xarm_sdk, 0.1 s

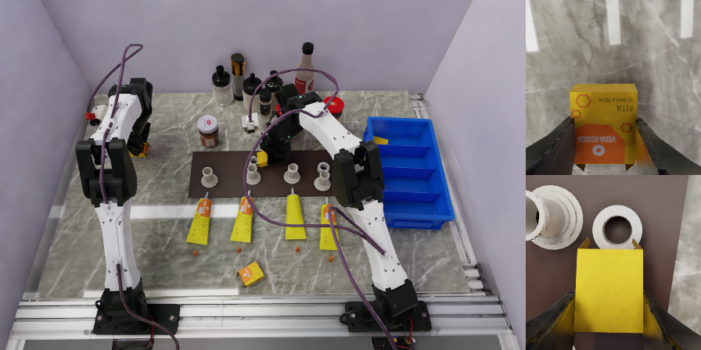R 456 -21 46, -8 64 -76, 100 9 -3, 42. L 484 378 56, 6 52 -85, 100 -8 2, 42. Camera -181 1 957, 53 -1 -85, -1 -100 0
right.set_servo_cartesian([455.7, -21.0, 45.9, -178.1, -40.3, 93.9])
right.set_gripper_position(430)
left.set_servo_cartesian([484.4, 378.2, 56.2, 178.6, -31.4, 86.4])
left.set_gripper_position(428)

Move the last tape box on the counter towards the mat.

right.set_servo_cartesian([463.0, -18.4, 43.8, -179.5, -39.9, 93.8])
right.set_gripper_position(0)
left.set_servo_cartesian([427.9, 357.4, 65.5, 179.8, -33.4, 105.7])
left.set_gripper_position(0)
